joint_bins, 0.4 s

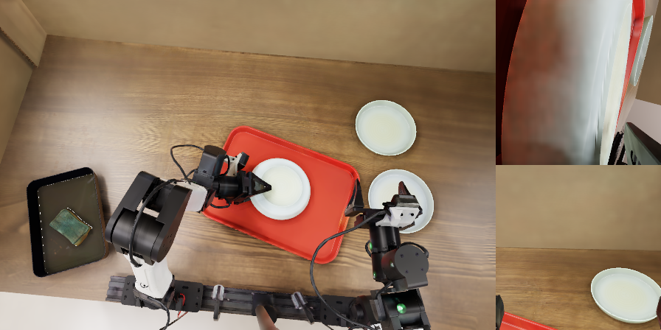R joints 12 26 14 7 10 0, 274 -222 248, 100 3 -9, 3 -100 1, 92. L joints -16 112 37 22 54 -48, 292 20 36, 11 -88 -46, 16 -44 88, 49. Camera 74 51 924, 31 2 -95, 9 -100 1

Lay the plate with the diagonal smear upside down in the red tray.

128 128 128 128 128 128 255 153 120 126 94 141 164 138
